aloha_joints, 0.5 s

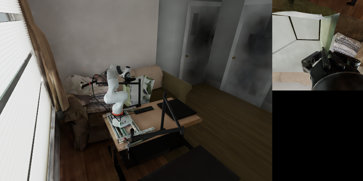R joints -94 45 -33 -87 43 133 -64, 667 -362 393, 25 0 -97, -17 99 -4, 6. Camera -1260 355 1362, 81 -37 -46, -42 -91 0
[-1.638, 0.789, -0.582, -1.519, 0.743, 2.323, -1.123, 0.07]

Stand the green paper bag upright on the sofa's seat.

[-1.644, 0.814, -0.564, -1.489, 0.764, 2.340, -1.129, 0.45]
